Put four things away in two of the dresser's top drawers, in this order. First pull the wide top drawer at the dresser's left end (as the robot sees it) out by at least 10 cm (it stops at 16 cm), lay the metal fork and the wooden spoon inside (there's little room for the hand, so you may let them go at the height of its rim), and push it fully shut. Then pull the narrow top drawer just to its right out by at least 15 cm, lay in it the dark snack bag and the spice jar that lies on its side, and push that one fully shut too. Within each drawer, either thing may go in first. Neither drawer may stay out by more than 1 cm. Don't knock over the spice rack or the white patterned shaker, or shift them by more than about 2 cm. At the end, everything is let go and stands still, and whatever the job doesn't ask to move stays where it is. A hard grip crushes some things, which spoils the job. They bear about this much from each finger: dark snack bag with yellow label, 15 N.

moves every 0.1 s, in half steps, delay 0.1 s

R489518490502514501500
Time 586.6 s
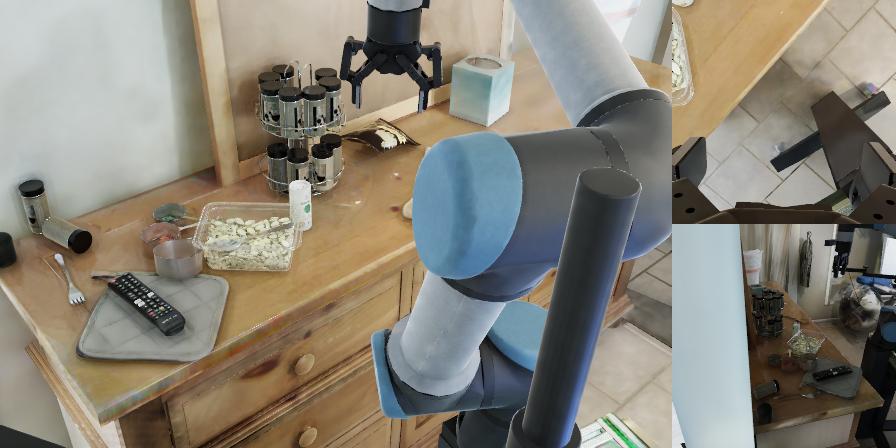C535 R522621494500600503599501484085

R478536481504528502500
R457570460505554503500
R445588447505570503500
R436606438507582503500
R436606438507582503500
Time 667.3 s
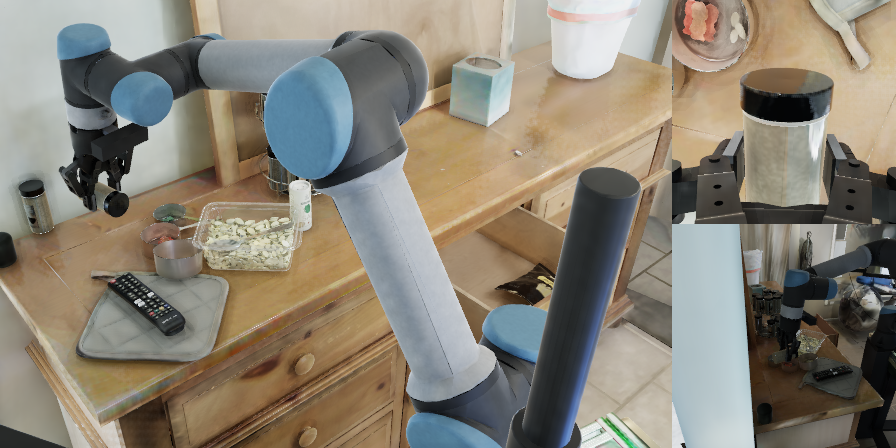C535 R404671511490599508439500420040

R662488476501508503490
R662488478502508501490
R662490482502508501490
R662492487500508500490
R663496494502508501490
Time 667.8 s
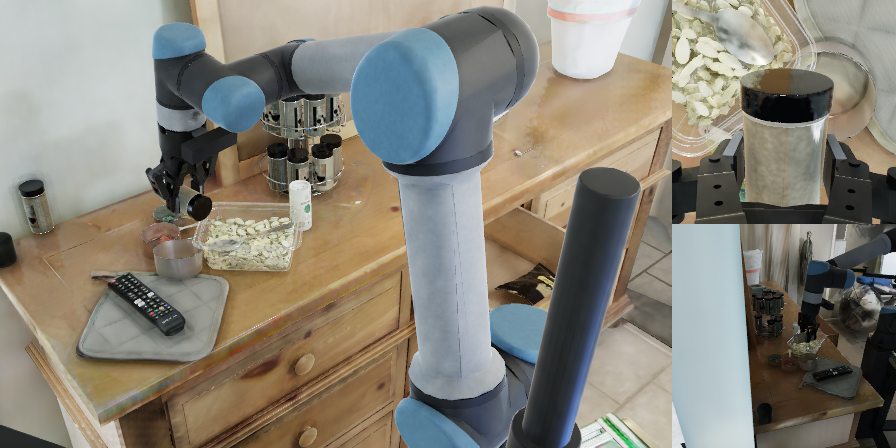C535 R442669506490599509434500425040

R663498498502508501490
R664504505502506501490
R665504513499506502490
R662506518500506500490
R662508522500508500490
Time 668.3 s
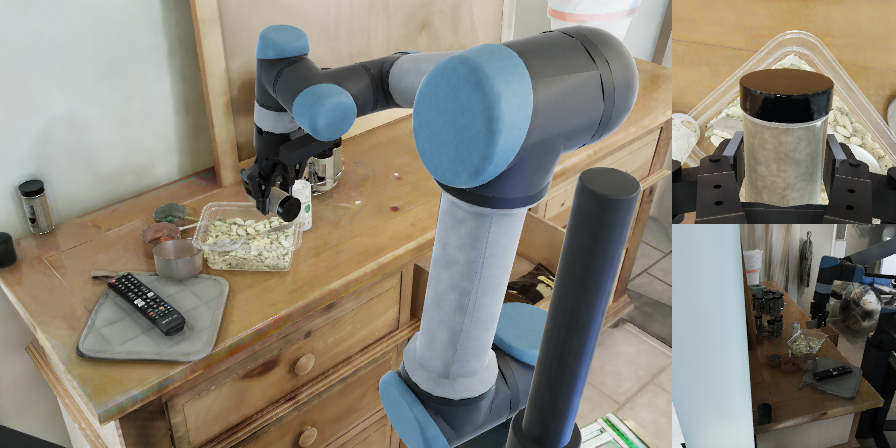C535 R479670506491599509430500428040

R661510524502508501490
R663512525500506500490
R661512524500506500490
R661512524500506500490
R660518528502506501490
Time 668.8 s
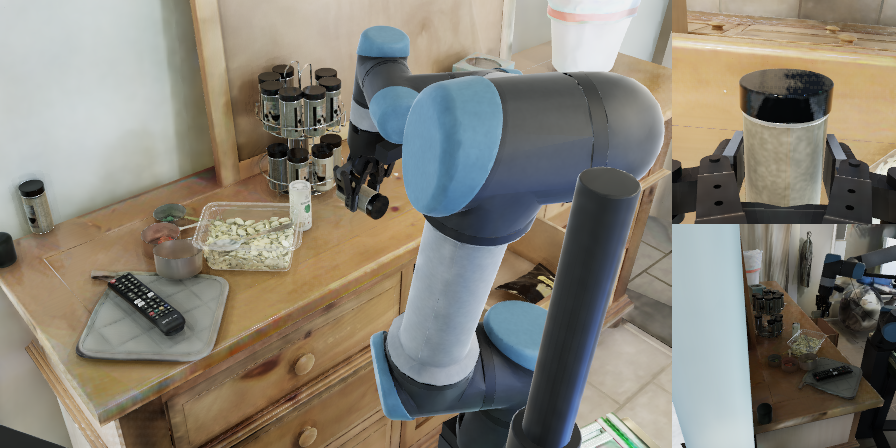C535 R517672512491599510426500432040

R661524530500506500490
R652536535
R647542540
R638556546
R633562551500502500490
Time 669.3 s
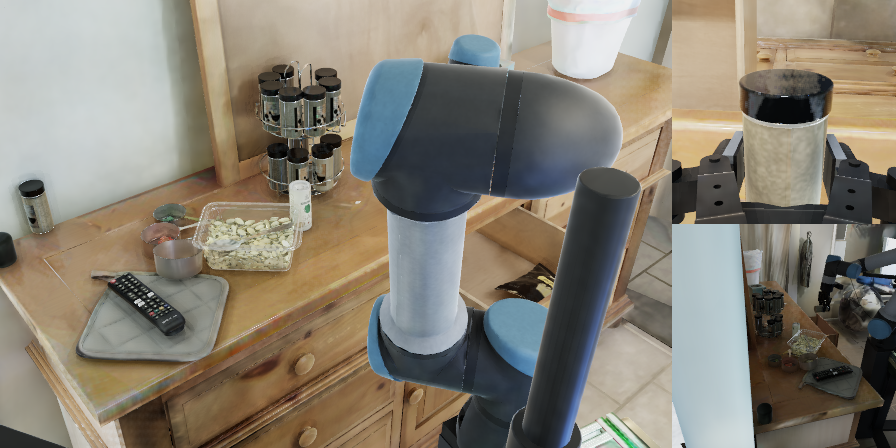C535 R552679520492599510424501435040

R625570553
R623574554
R605590550
R588600547
R556610536
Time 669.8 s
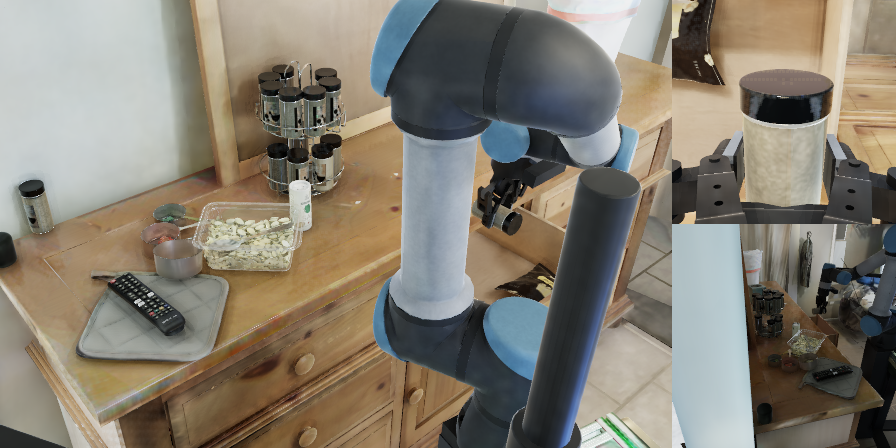C535 R579696532492599510424500435040

R534614527
R507620517
R498622513
R491624509
R489622508
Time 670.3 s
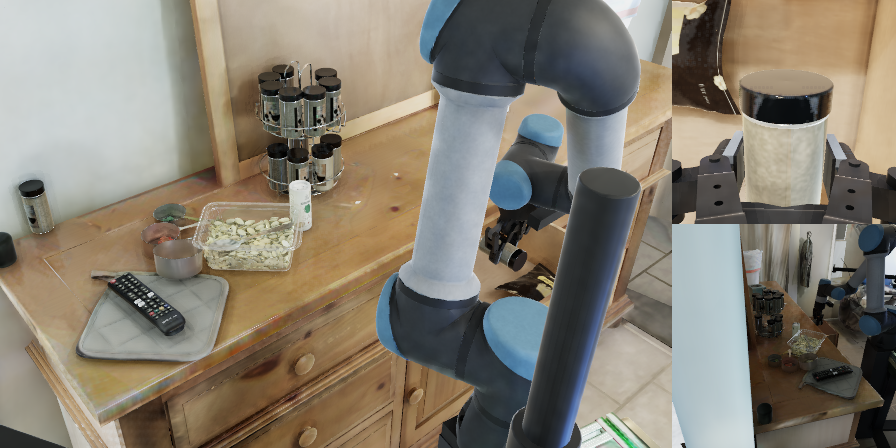C535 R585722538492599511424501436040

R488622507
R488620507
R488600506
R490580506
R493558505
